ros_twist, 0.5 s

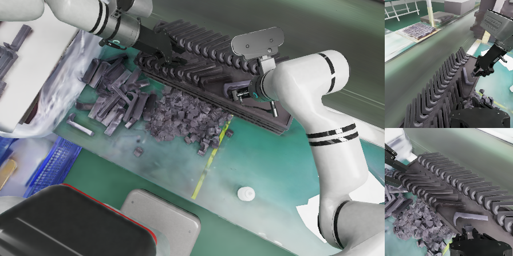R 466 -93 162, 25 24 -94, 69 -73 0, 19. L 449 78 247, 38 -55 -74, -82 -57 0, 27. Camera 176 -93 763, 24 12 -96, 45 -89 0

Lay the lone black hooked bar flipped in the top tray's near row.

right_twist: {linear: {x: 0.013, y: 0.017, z: -0.041}, angular: {x: 0.00, y: 0.00, z: 0.00}}
right_gripper: {position: 0.000}
left_twist: {linear: {x: 0.000, y: 0.000, z: 0.000}, angular: {x: 0.00, y: 0.00, z: 0.00}}
left_gripper: {position: 0.028}
